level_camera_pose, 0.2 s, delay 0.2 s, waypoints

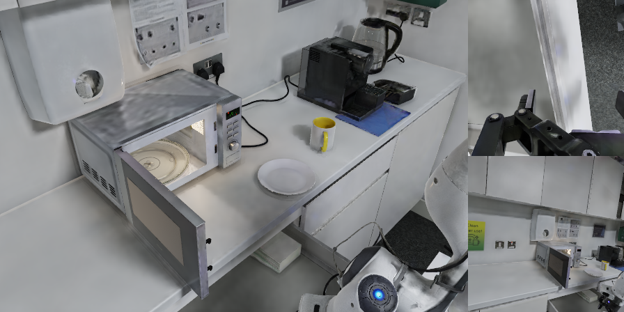R 177 933 548, -20 94 29, 49 35 -80, 87. Camera 879, 0 58 81, 100 0 0
R544733387480594529549535420087

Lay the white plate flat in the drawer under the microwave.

R532718414490597524504524403087
